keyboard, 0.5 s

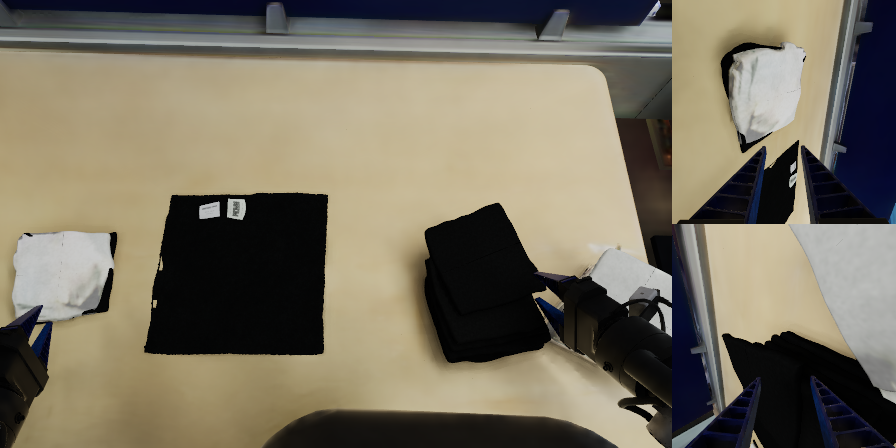R 336 794 245, -25 64 72, 21 76 -61, 50. L -469 791 193, -12 50 86, -7 -87 50, 37. Camera 889, 0 91 41, 100 0 0

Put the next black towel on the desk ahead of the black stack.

R> a3 f5 w8
